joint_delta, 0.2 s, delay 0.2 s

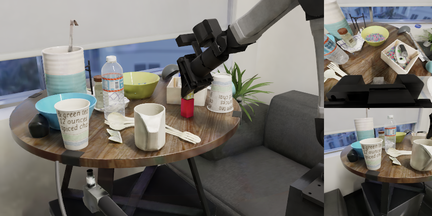R joints -4 105 64 3 1 1, 479 -38 75, 79 -7 -61, -9 -100 0, 26. Camera -195 672 405, 70 -62 -36, -67 -74 0

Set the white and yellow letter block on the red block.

R499502500502500497526
